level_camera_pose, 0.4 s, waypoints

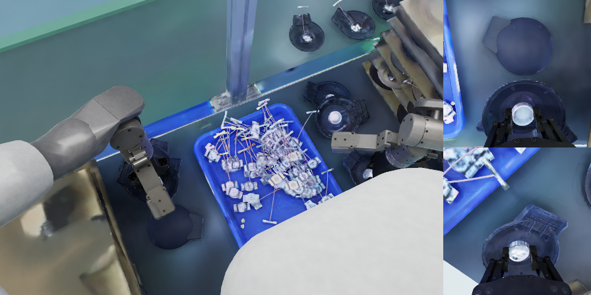R 366 859 265, -2 100 1, 22 -1 98, 30. L -149 799 224, 7 99 -14, -89 0 -47, 31. Camera 895, 0 93 36, 100 0 0
R591715316498600501522499598030 L463700306507599486411500453031

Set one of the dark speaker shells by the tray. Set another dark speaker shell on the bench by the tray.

R591713319500600500442500582014 L470700292516598493456500410015
